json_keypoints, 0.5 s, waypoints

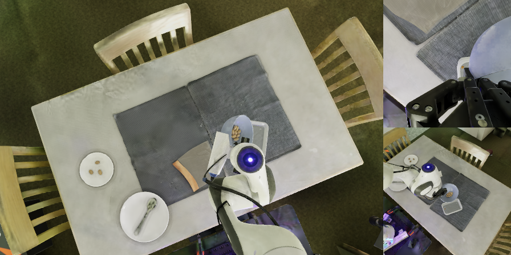R 446 -151 155, 6 -9 -99, 79 -60 11, 5. Camera 451 32 1294, 13 -5 -99, -38 -93 0
{"arm": {"points": [438.2, -140.1, 273.7, 436.1, -143.8, 153.2, 455.8, -158.7, 155.8]}}

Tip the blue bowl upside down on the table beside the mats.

{"arm": {"points": [415.6, -179.9, 262.5, 431.4, -157.7, 145.2, 447.0, -170.2, 146.7]}}
